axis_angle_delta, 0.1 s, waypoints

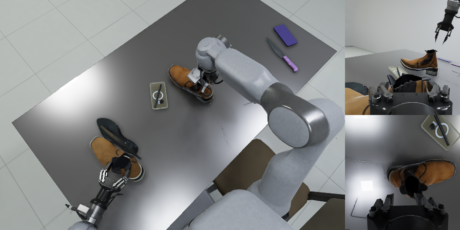R 517 -395 227, 18 -25 -95, 97 21 13, 44. L 428 94 143, 54 -83 -16, -80 -56 19, 77. Camera 146 36 1104, 33 -22 -92, -56 -83 0

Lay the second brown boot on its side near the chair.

right position: 0.0 0.0 0.0; rotation: 0.52 0.26 0.82 0.7; gripper: 4.4
left position: 0.0 -0.3 2.9; rotation: -0.22 -0.94 0.27 1.1; gripper: 3.8
